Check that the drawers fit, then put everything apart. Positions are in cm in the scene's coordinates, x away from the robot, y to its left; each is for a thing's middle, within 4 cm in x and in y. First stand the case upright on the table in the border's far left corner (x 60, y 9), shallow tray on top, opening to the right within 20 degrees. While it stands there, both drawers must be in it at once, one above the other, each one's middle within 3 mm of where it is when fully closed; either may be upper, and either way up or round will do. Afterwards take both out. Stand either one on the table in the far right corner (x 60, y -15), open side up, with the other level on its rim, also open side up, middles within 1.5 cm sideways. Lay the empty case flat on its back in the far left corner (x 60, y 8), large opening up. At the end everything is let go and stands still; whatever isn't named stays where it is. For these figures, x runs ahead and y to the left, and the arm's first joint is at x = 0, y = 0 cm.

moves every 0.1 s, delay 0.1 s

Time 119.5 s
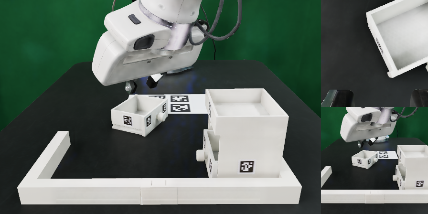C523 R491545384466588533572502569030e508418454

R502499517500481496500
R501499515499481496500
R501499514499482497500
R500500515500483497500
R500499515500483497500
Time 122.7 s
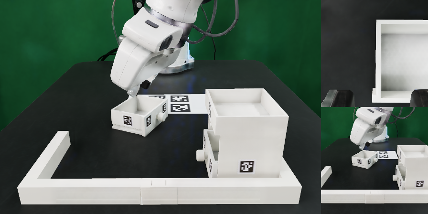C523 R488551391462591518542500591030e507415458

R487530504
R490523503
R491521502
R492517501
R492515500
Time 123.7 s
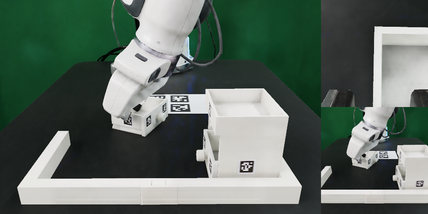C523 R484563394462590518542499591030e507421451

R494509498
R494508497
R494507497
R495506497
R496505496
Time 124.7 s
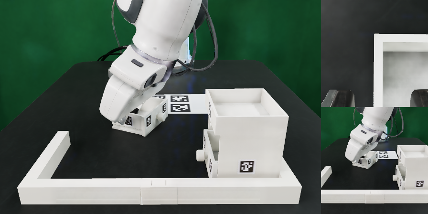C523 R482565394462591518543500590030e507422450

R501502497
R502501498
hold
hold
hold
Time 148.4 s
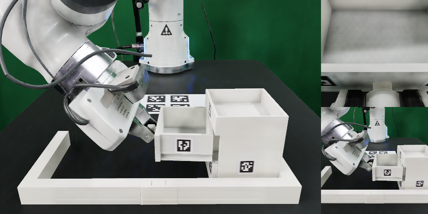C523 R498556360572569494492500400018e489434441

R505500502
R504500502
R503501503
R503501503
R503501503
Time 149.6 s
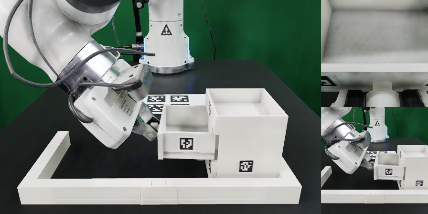C523 R499556361572569494492500400018e490433441

R507501497499495500490
R507501496499495500490
R508501495499494500490
R508501494499494501490
R507501493500493501490
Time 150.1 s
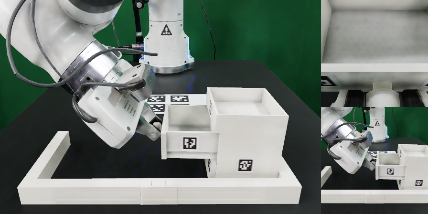C523 R500555361573569495493500400018e490433441

R506501493500493501490
R505502493500493501490
R505503493500493501490
R504503494500493501490
R505504494500493500490
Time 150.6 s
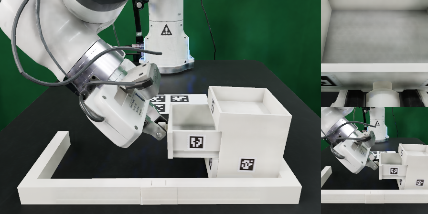C523 R502555360572569496495499400018e491433441

R505504494501494500490
R505504494501494500490
R505504494501494500490
R504504494501494500490
R504504494501494500490
R504505495501494500490
R504505495501496500490
R503505496
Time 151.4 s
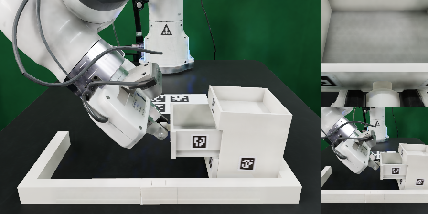C523 R503555359573568499500499400018e491434440

R500504497
R497502499
R495500500
R494499500
R496499501
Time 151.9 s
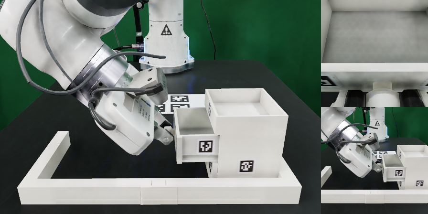C523 R503556359573568500501500400018e492436439

R498499501
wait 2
R502499501
R504499501
R511499501
R517499501
R524499501
R527500501
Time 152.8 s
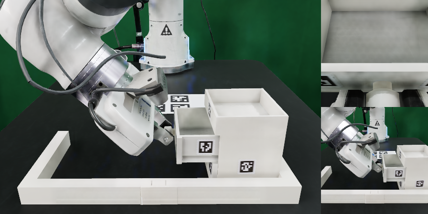C523 R506556358573569501501501400018e492436439

R522499502
R520499503499501499490
R518499504
R517499504498502499490
R516499504498503499490
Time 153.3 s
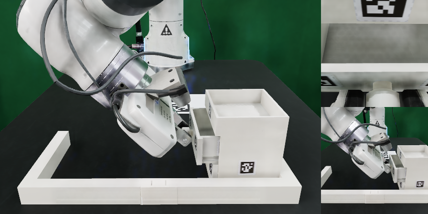C523 R512556358573569502503501400018e495436439

R517499504498503499490
R516499504499503499490
R515499504499503499490
R514498505498503499490
R513499505498504499490
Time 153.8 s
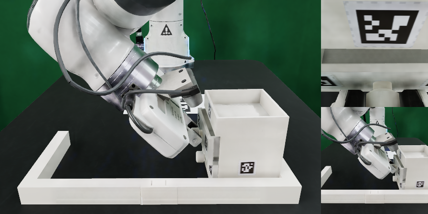C523 R515556357572569503504501400018e496436439

R511499505498504499490
R509498505498504499490
R508498505498503499490
R507498505498503499490
R507498505498503499490
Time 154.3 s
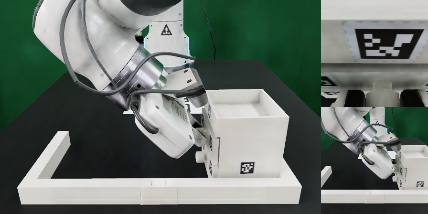C523 R517556357572569503503501400018e496435439

R506498505498504499490
R505498505498503499490
R504498504
R504498503
R504499502
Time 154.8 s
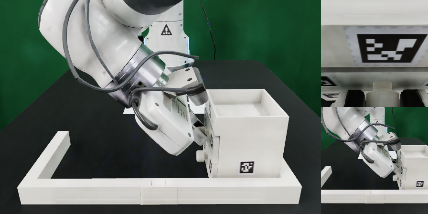C523 R517556359572569499499500400018e497434440

R504499501
R504499500
R503499500
R503499500
R503499500
R503499500
R503499500
R503499500
R503499500
R503499500
R501499500
R499500500
R499500500501499499522
R500500500501499499522
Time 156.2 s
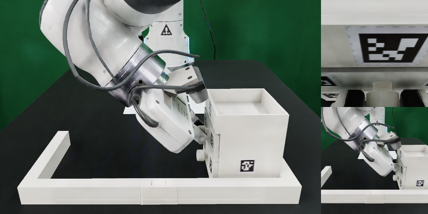C523 R518556359573569499500499400022e497434440

R499500499501500499517
R497501498
R497501498
R497501498
R497501498
R497501498
R497501498
R497501498
R497501498
R497501498
R497501498
R497501498
R497501498
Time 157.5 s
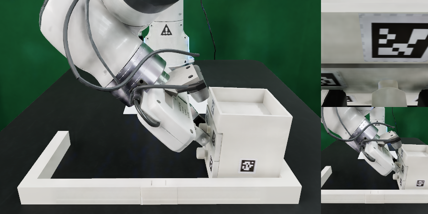C523 R518555359574568500500500400039e496434440

R497501498
R497502498
R498502498
R499502499
R499502499
R499502499
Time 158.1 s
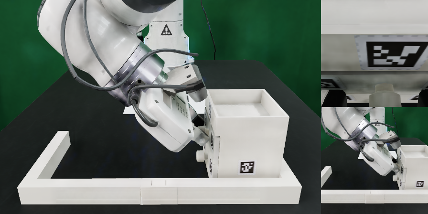C523 R517555359574568499500499400039e496434440

R499502500
hold
hold
hold
hold
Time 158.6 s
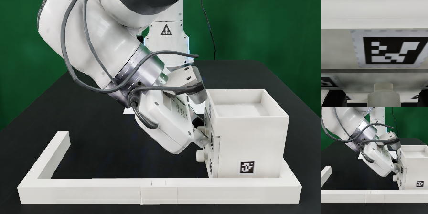C523 R517556358574568499500500400039e496435439

R498501500
R496503500500499502500
R494509500
R491515500500499503500
R492520501500499503500
R493521500500499503500
R495520500
R496516499499498502500
R498513499499498502500
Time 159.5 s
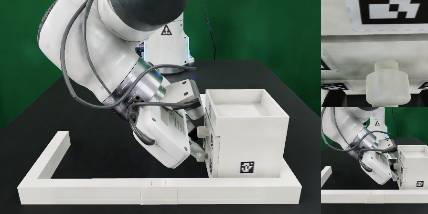C523 R516562359573568500499502400039e496438437

R499512499498498502500
R500511500498498502500
R501509500498498502500
R502507500497498502500
R501505499497498502500
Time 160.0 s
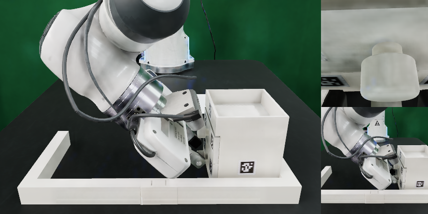C523 R517565359573568501499502400039e496440436

R500504499497498502500
R500503500497498502500
R499503500497498502500
R499503500497498502500
R500502501
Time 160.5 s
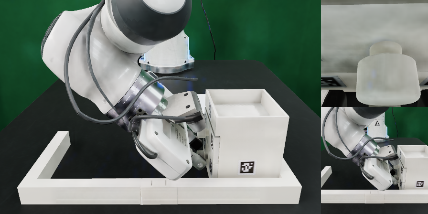C523 R517566358573569500500501400039e496441435

hold
hold
hold
hold
hold
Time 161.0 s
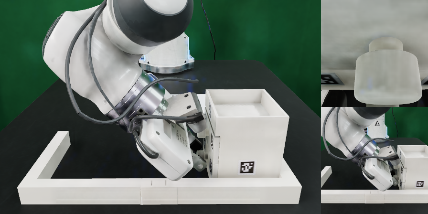C523 R517566358572569500501499400039e496441435

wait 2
R499500502
R499500502
R499500502501500500460
R499499501501500500460
R499499501501500500476
R499499501501500500482
R499499501501500500482
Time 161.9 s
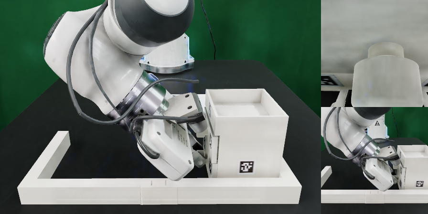C523 R517566359572570501501500400018e496441435

R499499501501500500482
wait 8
R500497500
R500495500
R498488499
R498481499
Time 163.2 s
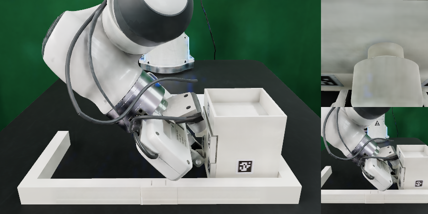C523 R516566359572570501501501400018e496440436

R497470499
R498459499
R505454500
R511452501
R522459502498501500490
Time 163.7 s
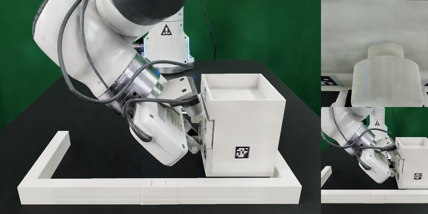C523 R515556358571570502501502400018e497436439

R530467503
R541479503498501501490
R547489501498502502490
R539494499498502502490
R541497498497503502490
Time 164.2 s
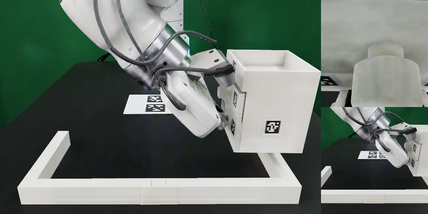C523 R529550359569573503502503400018e503430442

R541497497497503502490
R535496496497504501490
R537498495497504503490
R535500495497504505490
R530500495497504504490
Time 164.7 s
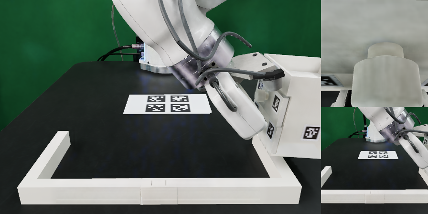C523 R540552359564577503502503400018e508430443

R528503496497503505490
R523505496497502506490
R518506495497502506490
R513506495498502505490
R508507495498501505490
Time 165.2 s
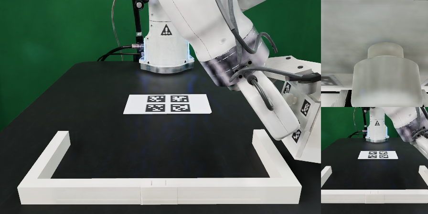C523 R549554360557582501500501400018e514430443

R505508495499501505490
R503509494498501506490
R504509494498501505490
R504509493498501505490
R504509493498501505490
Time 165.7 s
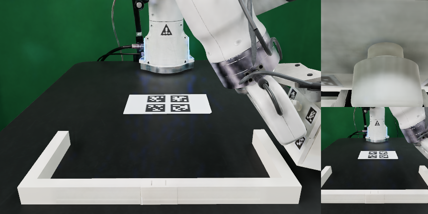C523 R550557360551586501500502400018e517431443

R503507493498501504490
R503505492498501503490
R503503492
R502502492
R502501492
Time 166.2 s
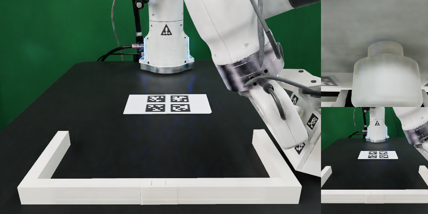C523 R550559360548588501499501400018e518432442

R502501492
R503501492
R503501493
R503501495
R502501497
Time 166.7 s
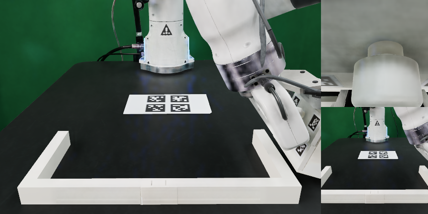C523 R550559358548588499499500400018e519432442

R502501499
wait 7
R498501501
R497501501
R495501501
R493501501
R492501501
R491501501
R489501501
R487501501
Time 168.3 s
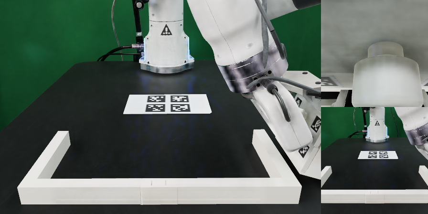C523 R550559358548588499499500400018e519433442

R486501501
R485501502
R485500502
R485500503
R486499503
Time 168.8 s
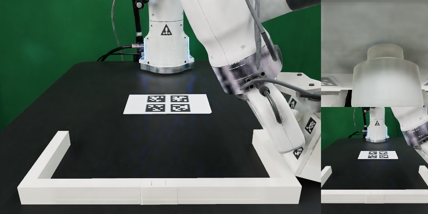C523 R548559358548588499497500400018e518433441

R486499503
R486499503
R486499503
R486499503
R486499503
R487499502
R487499502
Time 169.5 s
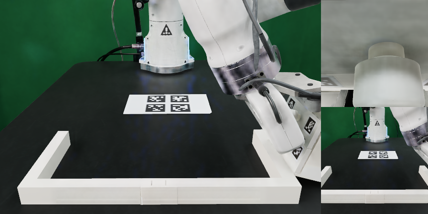C523 R548559358548588499499500400018e517433441

R487499502
R487499502
R487499502
R487499502
R487499502
R487499502
R487499502
R487499502
R487499502
R487499502
R487499502
R487499502
R487499502
R487499502
R488499502
R488499502
R488499502
R488499502
R488499502
R486499502
R484499503
R484499503
R484499503
R484499503
R484499503
R484499503
R484499503
R484499503
R484499503
R484499503
R484499503
R484499503
R484499503
R484499503
R484499503
R484499503
R484499503
R484499503
R484499503
R484499503
R484499503
R484499503
R484499503
R484499503
R484499503
R484499503
R484499503
R484499503
R484499503
R484499503
R484499503
R484499503
R484499503
R484499503
R484499503
R484499503
R484499503
R484499503
R484499503
R484499503
R484499504
R484499504
R484499504
R484499504
R484499504
R484499504
R484499504
R484499504
R484499504500500500490
R484499504
R484499504
R484499504
R484500504
R484500504
R484500504
R484500504
R484500504
R484500504
R484500504
R484500504
R484500504
R484500504
R484500504
R484500504
R484500504
R484500504
R484500504
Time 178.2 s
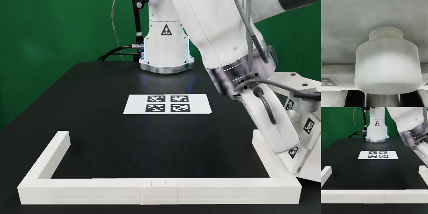C523 R547559358549587500499500400018e516433441

R484500504
R484500504500500499490
R484500504
R484500504
R485500504
R485500504
R485500504
R485500504
R485500504
R485500504
R485500504
R485500504
R485500504
R485500504
R485500504
R485500504
R485500504
R485500504
R485500504
R485500504
R485501504
R485501504
R485501504
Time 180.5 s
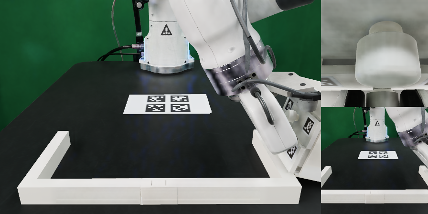C523 R546559358550587500499500400018e516433441

R485501504
R485501504
R485501504
R485501504
R485501504
R485501504499500499490
R485501504
R485501504
R485501504
R486501504
R486501504
R486501504
R486501504
R486501504
R486501504
R486501504
R486501504
R486501504
R486501504
R486501504
R486501504
R486501504
R486501504
R486501504
R486501504
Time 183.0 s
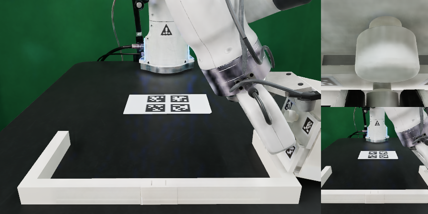C523 R545559358551586500500500400018e515433441

R486501504
R486501504
R486501504
R486501504
R486501504
R486501504
R486501504
R486501504
R486501504
R487501504
R485501505499501498490
R484502505
R485502505
R485501505
R485501505
R485501505
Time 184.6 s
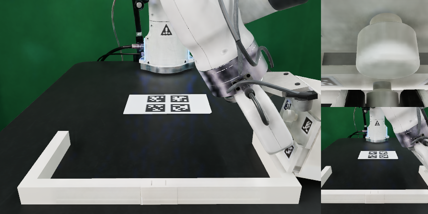C523 R545559358553585500500500400018e514433441

R485502505
R485502505
R485502505500501499490
R485502505
R485502505
R486502505
R486502505
R486502505
R486502505
R486502505
R486502505
R486502505
R486502505
R486502505
R486502505
R486502505
R486502505
R486502505
R486502505
R486502505
R486502505499501499490
R486502505
R486502505
R486502505
R486502505
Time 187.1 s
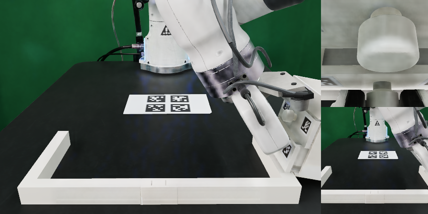C523 R544559358554584500499500400018e514433441

R486502505
R486502505
R486502505
R486502505
R486502505
R486502505
R486502505
R486502505
R486502505
R486502505
R486502505
R486502505499501499490
R486502505
R486502505
R487502505
R487502504
R487502504
R487502504
R487502504
R487502504
R487502504
R487502504
R487502504
R487502504
R487503504
R487503504
R487503504
R487503505
R487502505500501499490
R487503504
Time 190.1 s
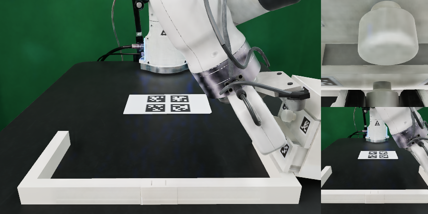C523 R543559358555583500499501400018e513433441

R487503505
R487503504
R487503504
R487503504
R487503504
R487503504
R487503504
R487503504
R487503504
R487503504
R487503504
R487503504
R488503504
R488503504
R488503504
R488503504
R488503504
R488503504
R488503504
R488503504
R488503504
R488503504
R488503504
R488503504
R489503504
R491502504
R493502503
R495501503499500501490
R498500502499500502490
R500500502499500503490
R502499501499500504490
R505499501499500504490
R506498501499500505490
R506498501500500505490
R506498501500500504522
